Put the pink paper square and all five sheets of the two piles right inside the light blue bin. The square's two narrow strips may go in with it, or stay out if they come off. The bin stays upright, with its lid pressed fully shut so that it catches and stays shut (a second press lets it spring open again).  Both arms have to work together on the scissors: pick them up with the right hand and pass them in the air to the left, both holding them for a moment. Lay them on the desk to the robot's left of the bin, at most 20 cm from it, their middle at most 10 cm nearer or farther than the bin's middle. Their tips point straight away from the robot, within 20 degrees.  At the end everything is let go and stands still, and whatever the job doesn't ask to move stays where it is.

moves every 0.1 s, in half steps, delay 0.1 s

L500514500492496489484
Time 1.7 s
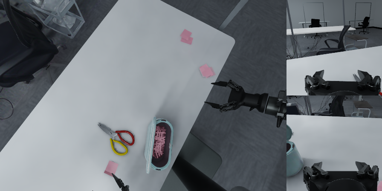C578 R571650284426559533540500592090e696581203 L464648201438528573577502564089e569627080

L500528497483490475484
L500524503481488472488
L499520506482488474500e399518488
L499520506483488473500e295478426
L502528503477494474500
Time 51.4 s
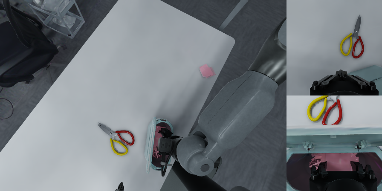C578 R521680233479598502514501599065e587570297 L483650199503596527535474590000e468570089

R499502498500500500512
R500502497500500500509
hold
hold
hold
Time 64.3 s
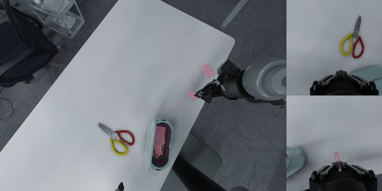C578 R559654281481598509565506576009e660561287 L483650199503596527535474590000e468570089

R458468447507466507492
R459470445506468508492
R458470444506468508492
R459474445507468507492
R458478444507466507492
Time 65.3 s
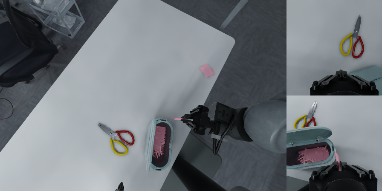C578 R539643254468595507527502596009e636551297 L483650199503596527535474590000e468570089

R464504435503486500492
R465506432503486500492e386462509
R463504433503488500492e386464501
R465518444503488500492
R466534451503488500492
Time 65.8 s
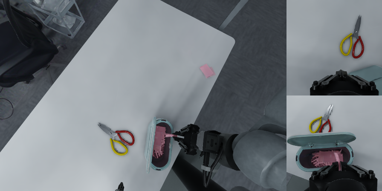C578 R530644239466594506519501598009e612545300 L483650199503596527535474590000e468570089

R479558471500492497492
R490570485
R496572498
R499562498
R499552498
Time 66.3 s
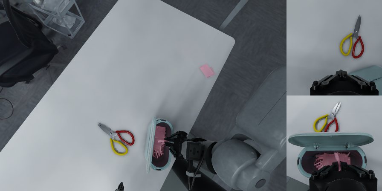C578 R525657235466594505515500599009e598550299 L483650199503596527535474590000e468570089

R500530497
R502524499
R497524500
R498526501
R500522500
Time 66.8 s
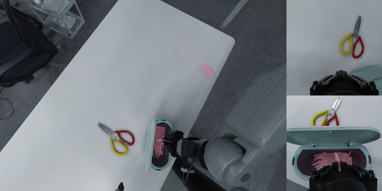C578 R524664234466594505515500599009e595554299 L483650199503596527535474590000e468570089

R500520500
R499518498
R497516500
R497516500
R500512500
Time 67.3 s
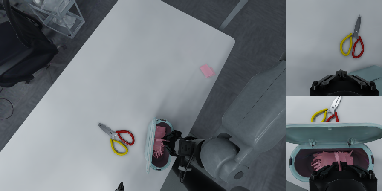C578 R524668234466594505515500599009e593556299 L483650199503596527535474590000e468570089

R500508500500500500524
R500506500500500500524
R500504500500500500520
R500504500500500500507
hold
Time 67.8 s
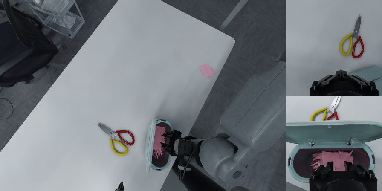C578 R524669235466594505515500599030e593557299 L483650199503596527535474590000e468570089

hold
hold
hold
hold
hold
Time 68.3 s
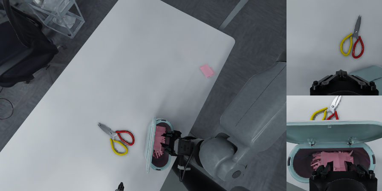C578 R524669234466594505515500599032e594556299 L483650199503596527535474590000e468570089

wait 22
R514456502
R529412504
R532422529500494500500
R533456550502490499500
R537484567502492496500
R539492566502492496500
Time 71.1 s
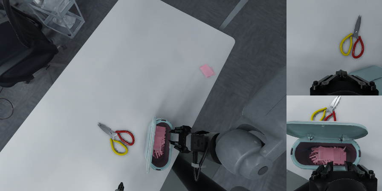C578 R531657240469595503508500600032e609549300 L483650199503596527535474590000e468570089

R538496568502494496500
R537496567501494494500e590480486
R537498567501494494500e582478481
R535498571502492496500
R537502567502492496500
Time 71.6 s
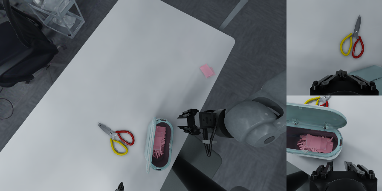C578 R541657254474596501498499600032e630545298 L483650199503596527535474590000e468570089

R539504570504494495500
R539508570504492495540
R538512568504490495540e518448477
R540518565504490495539e516462481
R542520563505492494520
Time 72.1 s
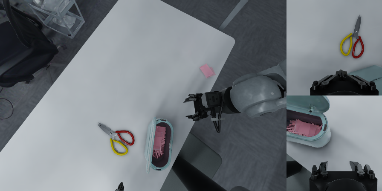C578 R551661269478597499488499599066e638533292 L483650199503596527535474590000e468570089

R541522559503492493509
R539522556501490494500e494466487
R541524559501492494500e476452487
R548522564504490492500
R546522563504490492500
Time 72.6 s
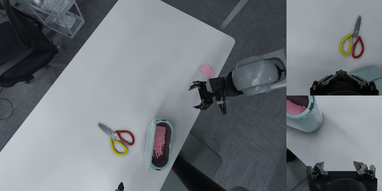C578 R561666282482598498479498598080e638526290 L483650199503596527535474590000e468570089

R541524559503490493500e468470496
R540524557503490493500e464474498
R550526560504490492500
R546526556503490493500
R545526554501490492500
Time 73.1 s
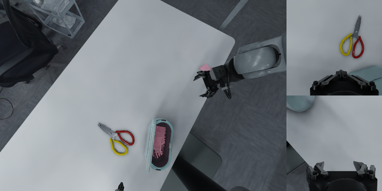C578 R571672296487599498469497595080e634522289 L483650199503596527535474590000e468570089

R542526556501490492500
R543526558503490493500e511524509
R545526557503490493500e523532508
R541528552501492494500
R538526551501492494500
